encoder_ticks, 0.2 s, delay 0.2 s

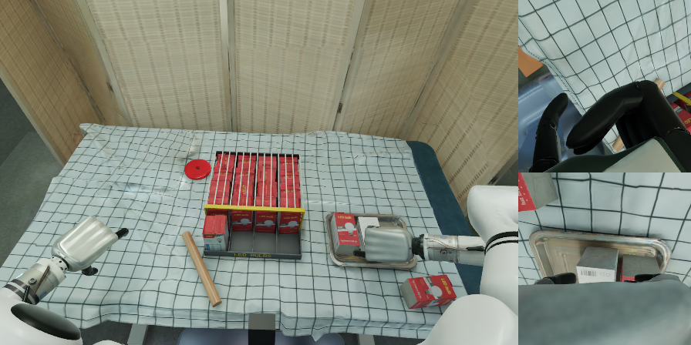R joints 56 -79 -56 -60 -97 94 -32, 338 -303 101, 29 -14 -95, 1 99 -14, 67, tips -14 84 130, -25 142 140, -30 84 91, -39 83 66, -55 82 58. L joints -28 -60 30 -103 89 93 38, 281 357 168, 21 -7 -98, 84 -49 22, 87, tips 2 72 139, 14 150 148, 20 81 84, 34 84 73, 49 86 63. Camera -44 12 827, 66 -1 -75, 1 -100 2
2689,1149,1416,1368,948,3119,1679,67,-14,84,130,-25,142,140,-30,84,91,-39,83,66,-55,82,58,1735,1369,2394,877,3064,3103,2480,87,2,72,139,14,150,148,20,81,84,34,84,73,49,86,63

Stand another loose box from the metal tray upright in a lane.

2669,1141,1410,1418,948,3116,1713,74,-14,85,130,-25,142,140,-30,84,91,-39,83,66,-55,82,58,1735,1369,2394,877,3064,3103,2480,89,2,73,138,14,150,148,20,81,84,34,84,73,49,86,63
